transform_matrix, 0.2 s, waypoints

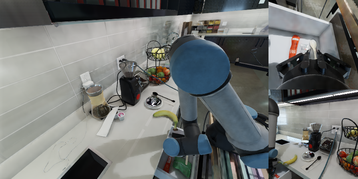R 151 74 -127, -30 -53 -79, -95 6 32, 21. Camera 228 529 607, 43 -72 -55, -88 -47 -7
matrix: 0.122 -0.945 -0.303 0.151 -0.846 0.061 -0.530 0.074 0.519 0.321 -0.792 -0.127; gripper: 0.021

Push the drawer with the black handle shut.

matrix: 0.121 -0.945 -0.305 0.172 -0.847 0.062 -0.528 0.115 0.518 0.322 -0.792 -0.068
